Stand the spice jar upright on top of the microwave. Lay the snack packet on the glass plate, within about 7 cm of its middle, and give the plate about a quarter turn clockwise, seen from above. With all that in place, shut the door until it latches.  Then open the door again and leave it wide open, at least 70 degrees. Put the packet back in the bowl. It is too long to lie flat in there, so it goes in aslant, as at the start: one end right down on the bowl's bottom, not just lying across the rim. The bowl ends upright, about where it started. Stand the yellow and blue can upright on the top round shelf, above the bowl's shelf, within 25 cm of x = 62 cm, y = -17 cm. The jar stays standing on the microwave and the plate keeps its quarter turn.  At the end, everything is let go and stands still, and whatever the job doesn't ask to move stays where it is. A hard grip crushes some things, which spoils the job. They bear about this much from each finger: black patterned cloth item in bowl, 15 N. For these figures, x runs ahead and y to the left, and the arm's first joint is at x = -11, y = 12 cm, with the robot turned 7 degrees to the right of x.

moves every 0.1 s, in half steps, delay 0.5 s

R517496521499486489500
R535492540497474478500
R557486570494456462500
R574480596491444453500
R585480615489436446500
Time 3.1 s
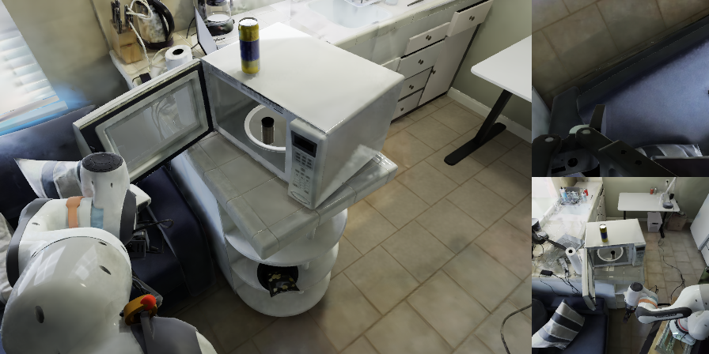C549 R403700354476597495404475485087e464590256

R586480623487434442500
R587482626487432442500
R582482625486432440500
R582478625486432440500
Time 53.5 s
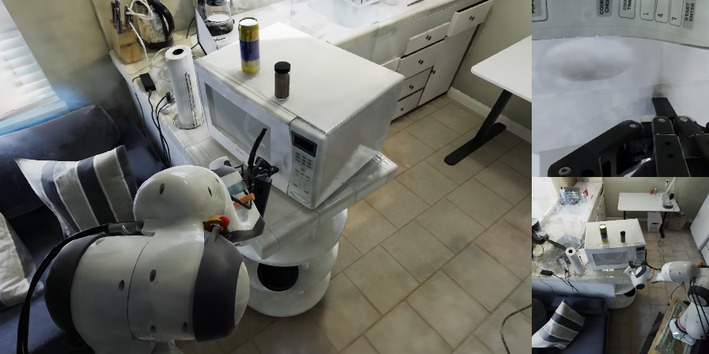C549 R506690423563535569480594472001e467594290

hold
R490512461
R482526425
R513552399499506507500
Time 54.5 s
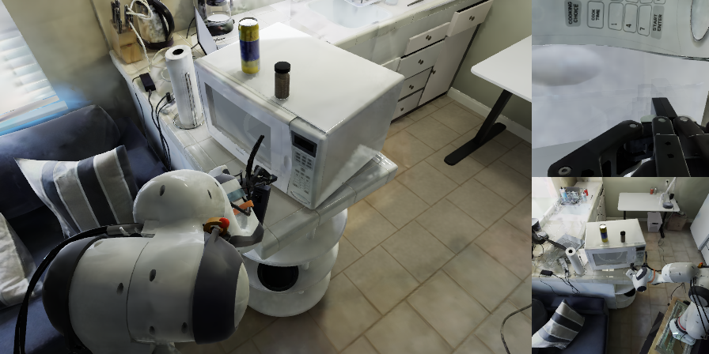C549 R506697417563537568479593469001e467594289

R498504486505500507500
R498504486505500507500
R498504486505500507500
R500502487503502505500
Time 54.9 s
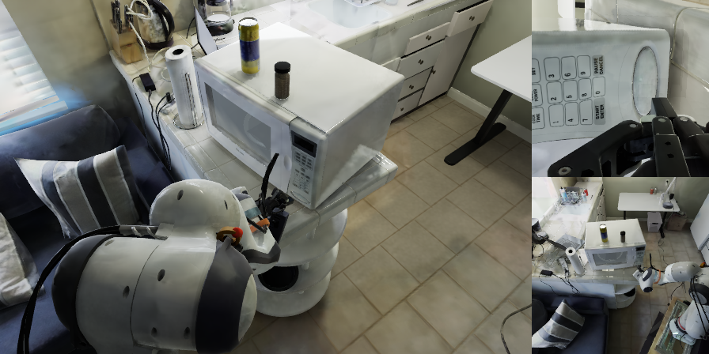C549 R518706405566540563474592470001e469594288

R501498488
R502496491
R502494494
R501494496
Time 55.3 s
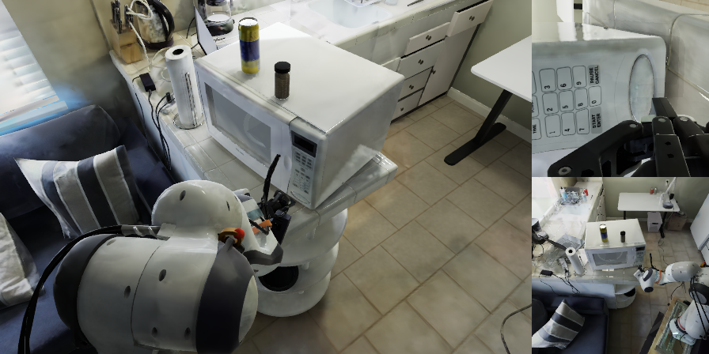C549 R519707404566540564473592471001e469594288

R500496497
R500498500
hold
hold
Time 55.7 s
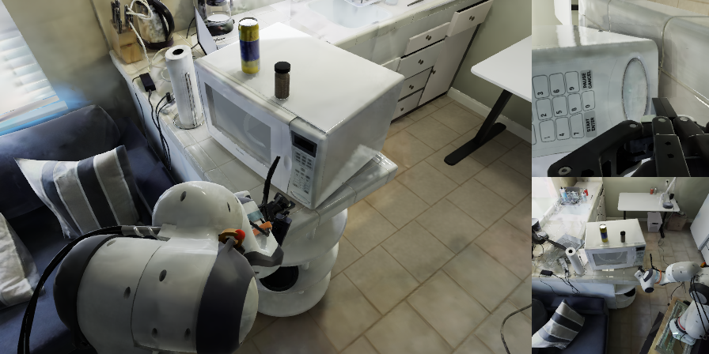C549 R519707403566541563470591472001e469594287

R505502509
R512502517498498499500
R519504525
R525504533496500499500
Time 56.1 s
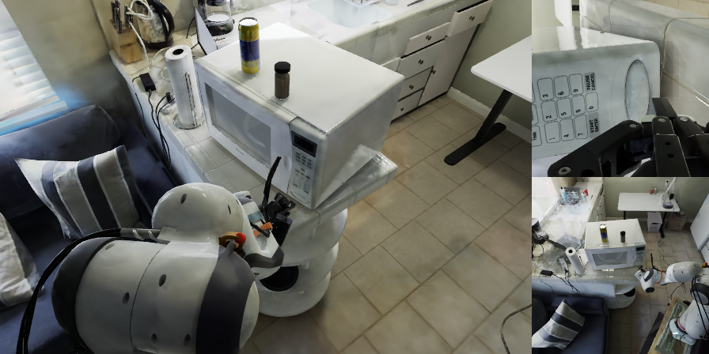C549 R519707402566541564470591472001e470593286

R522506530
R515510527
R508512522
R505512519
R504510518
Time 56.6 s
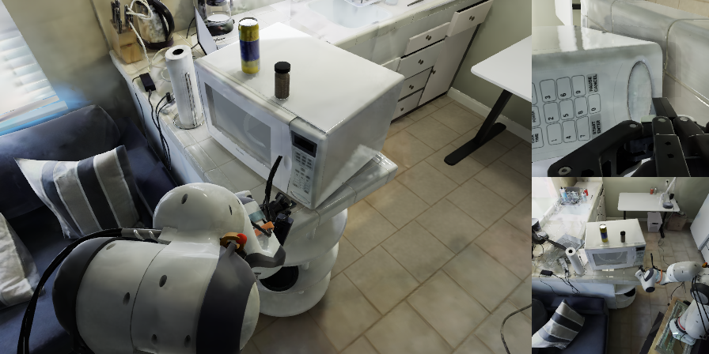C549 R520706403565541564470591472001e470593286

R505510517
R503510515
R503508510
R502506504
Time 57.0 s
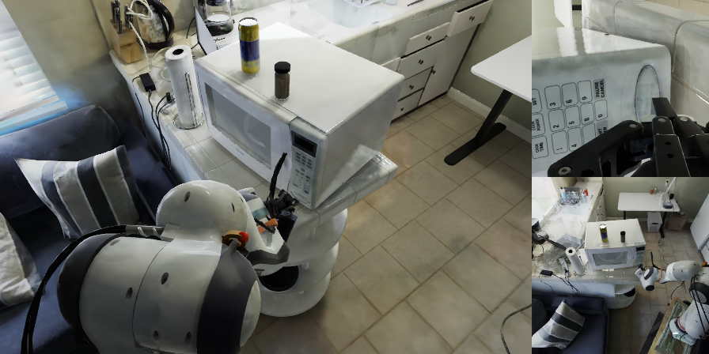C549 R522706404565541564470591472001e470594288

hold
hold
R498498496
R498496496
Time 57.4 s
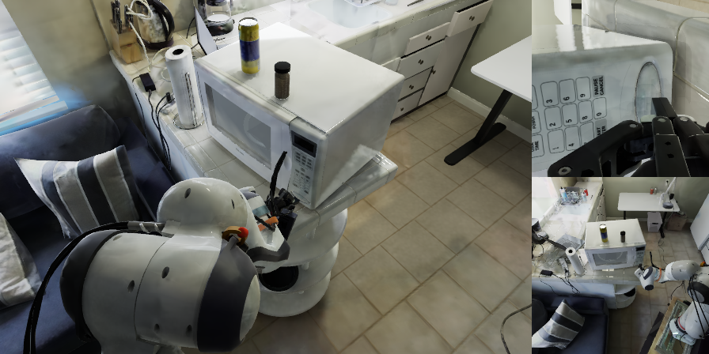C549 R522707406565541564471591471001e470594290

R498496496
R497496498
R498496499
R498496499
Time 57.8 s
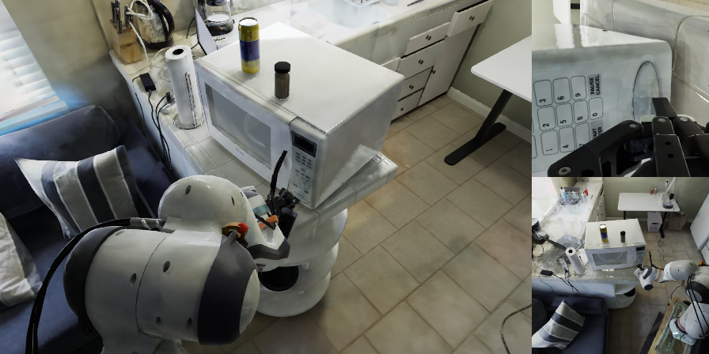C549 R522708407566541563471591470001e470595291

R498496499
R498496499
R497496498
R497496498
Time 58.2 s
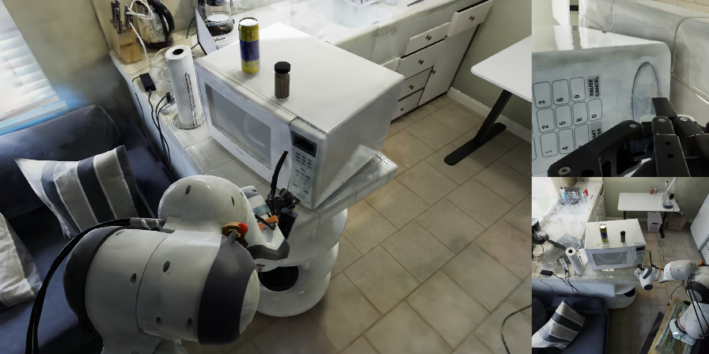C549 R522708407566542563471591470001e470595291

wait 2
R498502496
R498502496
R500502497
R508502503
R514500511
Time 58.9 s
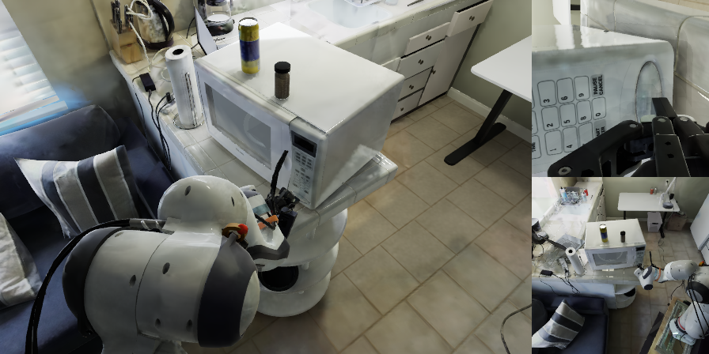C549 R522707407566541563471591471001e470595290

R520500516
R523500526
R525502533
R527504537
R524508534
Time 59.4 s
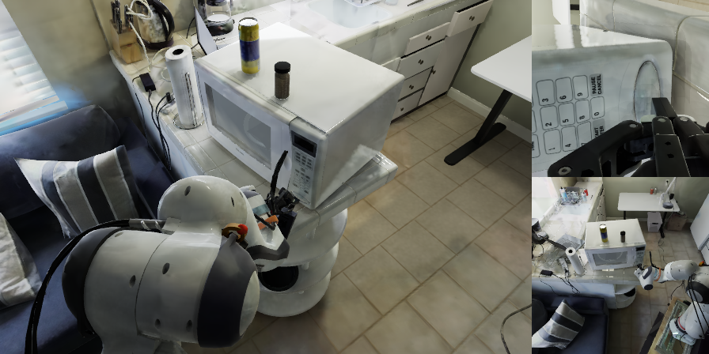C549 R522707406566542563471591470001e470595290

R524506531
R522506530
R521506529
R521506529
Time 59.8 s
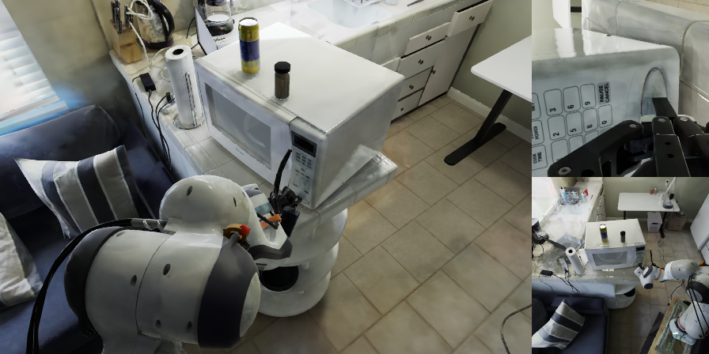C549 R524706407566542563470591471001e470595290

R521506529
R521504529
R521504529
R521504529
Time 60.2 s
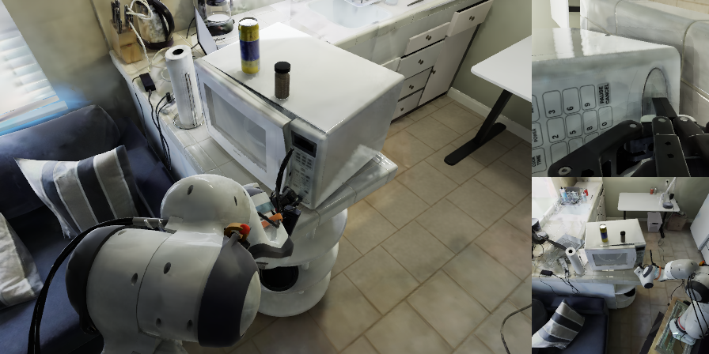C549 R524707407566542562469591471001e470595291

R521504529
R499504507
R479504488
R470468484505492494500
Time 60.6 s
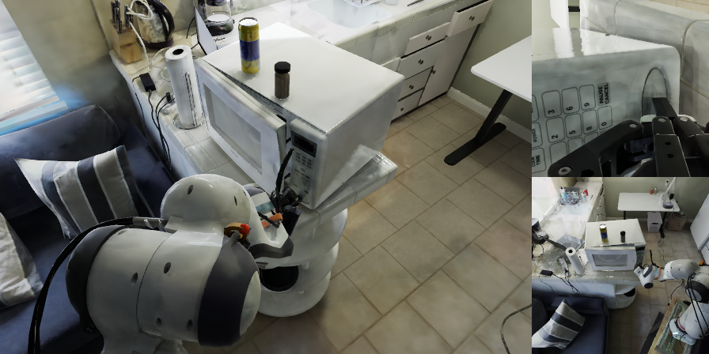C549 R524707407566543562469590471001e470595291

R465428483511488489500
R473378492517484485500
R480344500520480480500
R485346506520480480500
R487360507519480482500
R485404513514486485500
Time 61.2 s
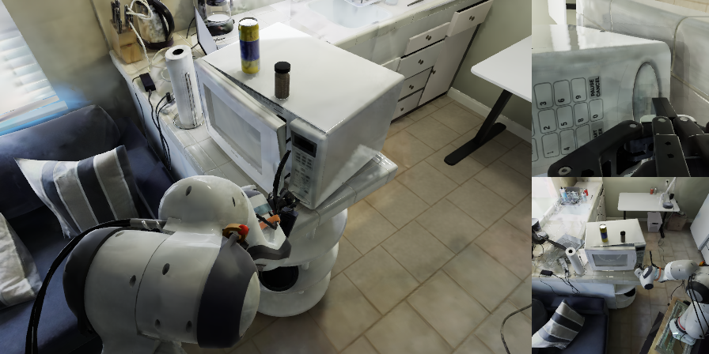C549 R521706406564542564470591470001e470594287

R480442520509490489500
R474474530505494491500
R466492540502494494500
R467496545502496494500
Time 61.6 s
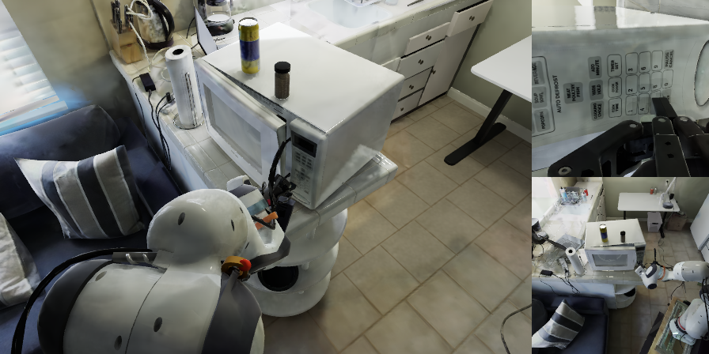C549 R518688407562534571478594475001e471591276

R471498551502500494500
R483500545
R492502537
R501502528
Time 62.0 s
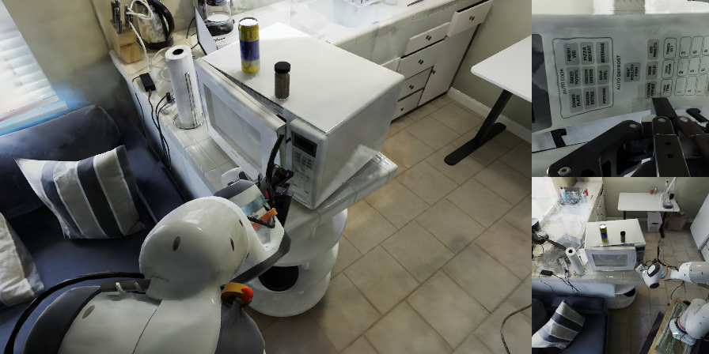C549 R514678409559529576482596478001e472590270

R503502525
R478502508
R452502493
R427502476
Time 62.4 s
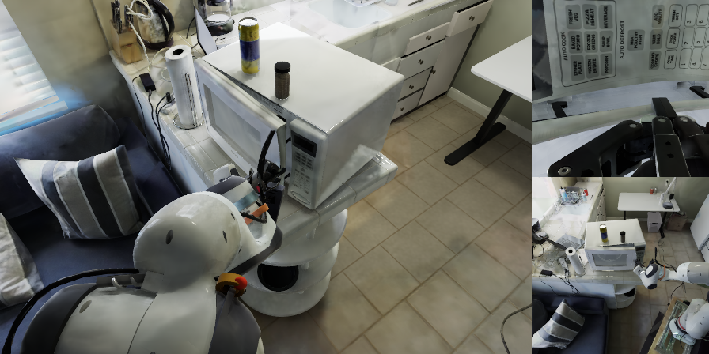C549 R510678412559528576483596478001e471590271

R404502463
R371502450501494498500
R346502440500492500500
R341502447500490500500
